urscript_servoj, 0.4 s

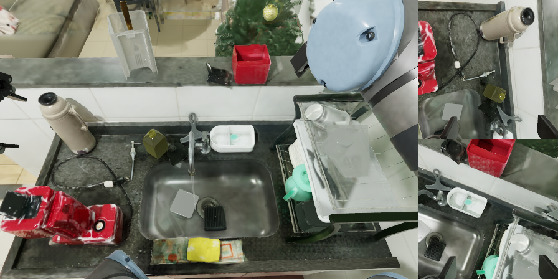R joints -71 -76 -93 -82 84 -4, 489 -273 564, 35 0 -94, 35 -93 13, 88. L joints -45 -53 -111 -87 71 -42, 367 323 536, 46 -1 -89, 88 -11 45, 87. Camera 83 -30 901, 55 -2 -84, -3 -100 1
servoj([-1.2416, -1.3186, -1.6271, -1.4313, 1.4591, -0.0734]) # right
rq_move(0) # right
servoj([-0.7903, -0.9178, -1.9395, -1.5134, 1.2350, -0.7408]) # left
rq_move(2) # left

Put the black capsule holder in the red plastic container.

servoj([-1.1999, -1.7538, -1.2581, -1.5283, 1.5101, -0.4379]) # right
rq_move(1) # left
